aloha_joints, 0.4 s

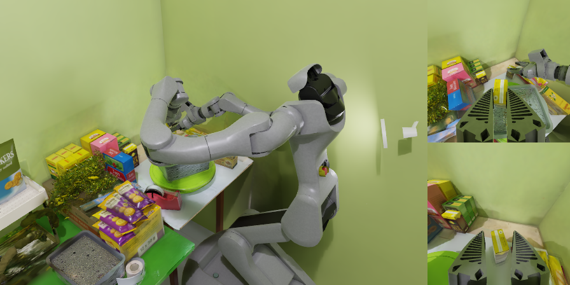R joints -46 -12 -13 -88 18 -54 -2, 761 -163 143, 79 16 -59, 20 -98 0, 79. L joints -8 50 71 -111 -126 52 54, 606 34 318, 54 -31 -79, -49 -87 1, 35. Camera -368 1018 1163, 48 -67 -56, -81 -58 0
[-0.137, 0.875, 1.246, -1.939, -2.205, 0.901, 0.934, 0.30, -0.810, -0.212, -0.232, -1.530, 0.320, -0.941, -0.033, 0.66]

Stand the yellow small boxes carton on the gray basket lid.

[-0.190, 0.920, 1.324, -2.004, -2.228, 0.842, 0.931, 0.25, -0.810, -0.212, -0.232, -1.530, 0.320, -0.941, -0.033, 0.67]
